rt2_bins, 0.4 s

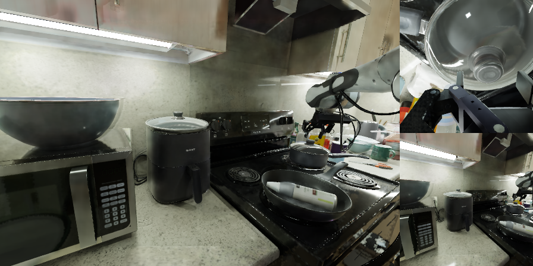R 697 -493 217, 31 -21 -93, 57 82 0, 66. Camera 163 451 423, 88 -42 -22, -42 -91 3

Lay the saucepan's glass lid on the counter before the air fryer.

0 133 125 109 128 128 127 179
